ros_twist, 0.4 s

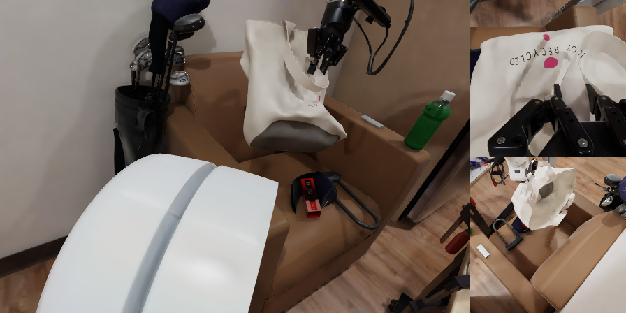R 607 18 254, -11 44 -89, 33 86 38, 34. Camera 279 680 482, 53 -60 -60, -70 -71 9

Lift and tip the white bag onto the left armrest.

twist: {linear: {x: -0.023, y: 0.095, z: 0.052}, angular: {x: 0.24, y: 0.17, z: -0.78}}
gripper: {position: 0.000}
